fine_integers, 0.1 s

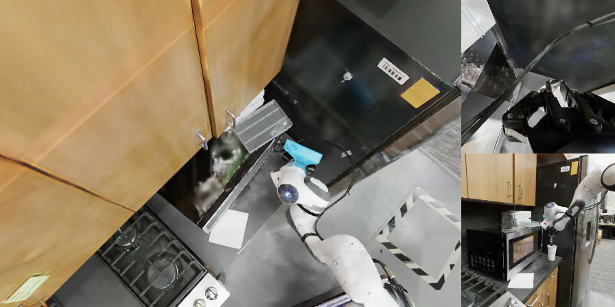R 689 -104 232, 45 -50 -74, -74 -68 1, 25. Camera 437 300 1589, 26 -10 -96, -37 -93 0
68859,-10382,23225,24574,-10757,9380,2522

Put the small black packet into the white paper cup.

68344,-10304,18971,24690,-10799,9415,3
